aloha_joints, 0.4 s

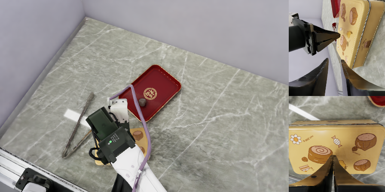R joints 61 129 113 -53 11 29, 250 127 83, 33 21 -92, 50 -86 -1, 0. L joints -87 116 73 -82 -68 -46, 152 63 121, 92 26 -31, -25 -23 -94, 25. Camera 167 -7 773, 36 17 -92, 41 -91 -1
[-1.527, 2.026, 1.279, -1.432, -1.183, -0.799, 0.28, 1.064, 2.259, 1.976, -0.930, 0.197, 0.512, 0.00]

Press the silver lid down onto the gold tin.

[-1.527, 2.026, 1.279, -1.432, -1.183, -0.799, 0.29, 1.063, 2.311, 1.984, -0.959, 0.171, 0.510, 0.00]
